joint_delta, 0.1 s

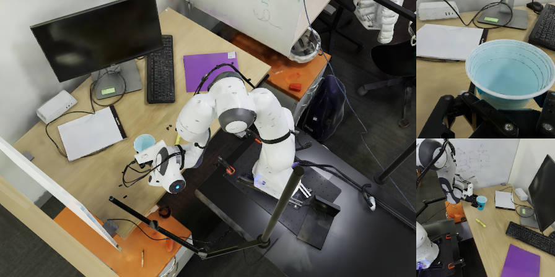R joints 38 23 12 -135 -103 123 -29, 470 303 116, 84 -23 -50, -26 -97 1, 82. Camera -263 709 1733, 31 -34 -89, -75 -66 0

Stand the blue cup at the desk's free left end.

R527501524495407530513501
